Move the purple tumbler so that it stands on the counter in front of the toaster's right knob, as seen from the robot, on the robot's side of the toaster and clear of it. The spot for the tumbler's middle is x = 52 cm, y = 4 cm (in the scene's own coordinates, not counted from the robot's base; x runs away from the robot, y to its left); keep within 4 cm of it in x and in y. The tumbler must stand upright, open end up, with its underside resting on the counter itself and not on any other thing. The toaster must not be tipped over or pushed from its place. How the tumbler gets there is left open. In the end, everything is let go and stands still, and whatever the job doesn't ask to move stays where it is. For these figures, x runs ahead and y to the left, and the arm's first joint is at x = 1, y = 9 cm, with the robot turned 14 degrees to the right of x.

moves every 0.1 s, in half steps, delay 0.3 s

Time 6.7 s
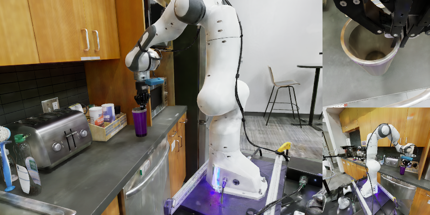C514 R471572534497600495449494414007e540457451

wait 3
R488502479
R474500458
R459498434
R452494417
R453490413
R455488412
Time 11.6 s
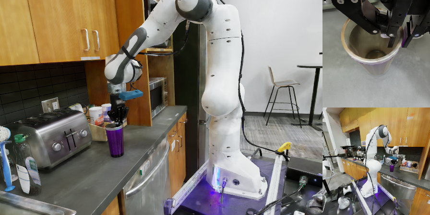C514 R445581491497600496449495414020e536456443

R496492505
R497492503
R497492503
R499494502
R500496500
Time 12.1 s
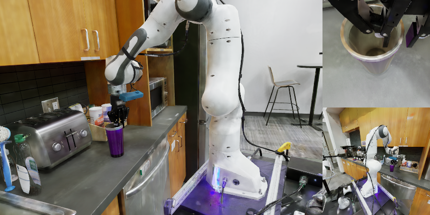C514 R445582491497600496449495414030e535456443

hold
R504484499499500497513
R504470499499500497513
R506444500498500499528
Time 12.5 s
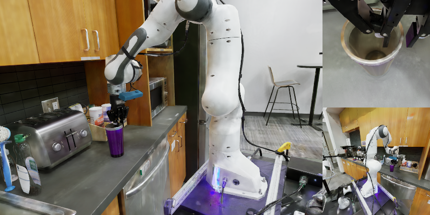C514 R444581492497600496449495414030e536456443

R508422501500500500520
R510404501500500500540
R511394499500498500537
R511406499500498500528
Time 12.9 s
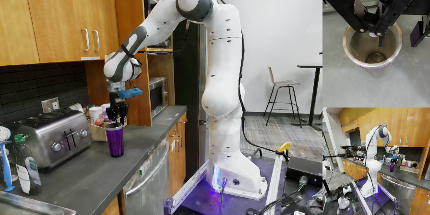C514 R444578492497600496449495414047e537456442

R511422499498500499520
R511454499499500497511
R509478499
R506494500
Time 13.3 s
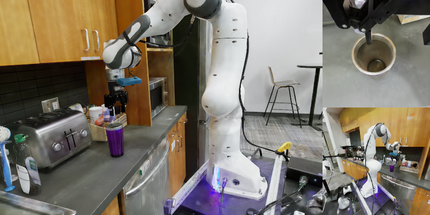C514 R444563492496600496449495414080e542454439

R506500500
R506502500
R504500501
hold
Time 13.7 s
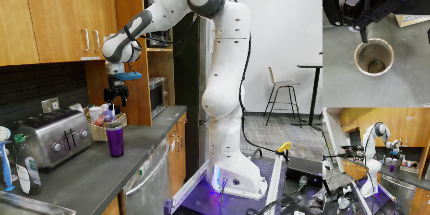C514 R444559492497600496449495414087e544454438

hold
hold
hold
hold
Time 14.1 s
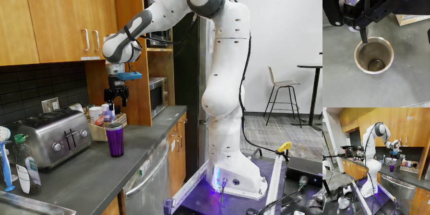C514 R445559492498600495449495414087e544454438

hold
hold
hold
hold
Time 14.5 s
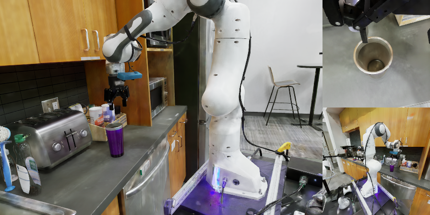C514 R445559492498600495448495414087e544454438

hold
hold
hold
hold
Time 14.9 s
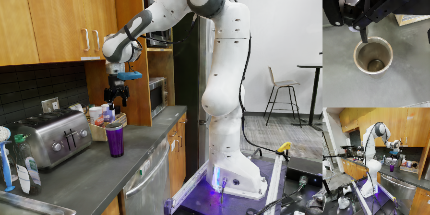C514 R445559492498600495448495414087e544454438

hold
hold
hold
hold
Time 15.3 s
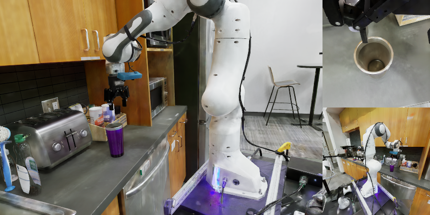C514 R445559492498600495449495414087e544454438

done
